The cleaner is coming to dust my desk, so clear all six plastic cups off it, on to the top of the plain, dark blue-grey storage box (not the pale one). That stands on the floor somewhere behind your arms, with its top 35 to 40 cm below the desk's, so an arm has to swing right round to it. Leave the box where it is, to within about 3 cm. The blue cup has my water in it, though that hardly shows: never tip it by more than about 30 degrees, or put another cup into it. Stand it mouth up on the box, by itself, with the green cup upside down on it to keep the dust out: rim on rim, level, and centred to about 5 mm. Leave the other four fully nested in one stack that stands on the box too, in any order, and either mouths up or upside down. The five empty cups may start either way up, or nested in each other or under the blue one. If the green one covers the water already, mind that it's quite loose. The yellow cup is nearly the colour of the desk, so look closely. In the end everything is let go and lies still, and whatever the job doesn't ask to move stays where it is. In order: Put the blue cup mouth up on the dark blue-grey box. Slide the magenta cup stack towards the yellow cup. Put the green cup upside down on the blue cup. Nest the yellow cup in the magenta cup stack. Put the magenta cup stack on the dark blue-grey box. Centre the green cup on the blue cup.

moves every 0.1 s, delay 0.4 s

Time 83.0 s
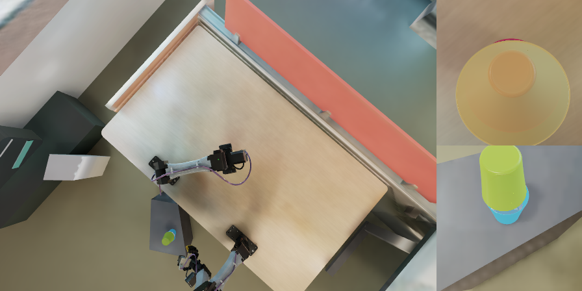C588 R450859087433569526531494595083 L518775242524597503518498402092

L505536500497499515500
L500537499497499516500
L498534499497499515500
L496523499497499511500
L494519499498499508500
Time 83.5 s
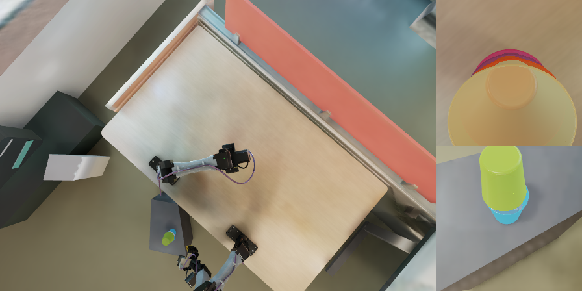C588 R450859087433569526531494595083 L522781243518598502518498402092

L494517499498499506500
L494517499499499505500
L494520499499499505500
L494518499499499505500
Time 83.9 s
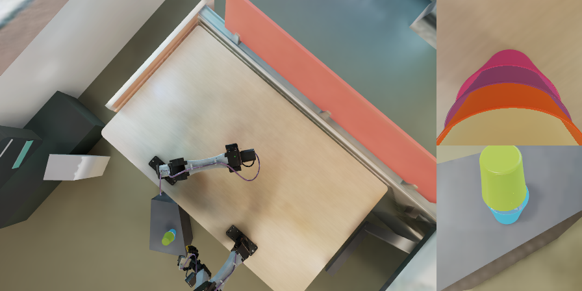C588 R450859087433569526531494595083 L524791243505600499518498402092

L495519499499499504500
L496519499
L496519500
L497519500
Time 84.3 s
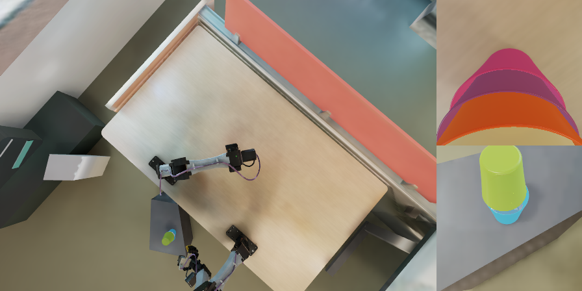C588 R450859087433569526531494595083 L523794243502600499518498402092

L499519500
L499517500
L499514500
L499512500
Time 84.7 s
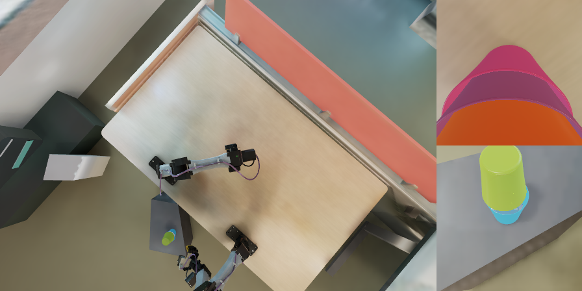C588 R450859087433569526531494595083 L522796243500600498518498402092

L498511500
L497511500
L497509500
L499506500
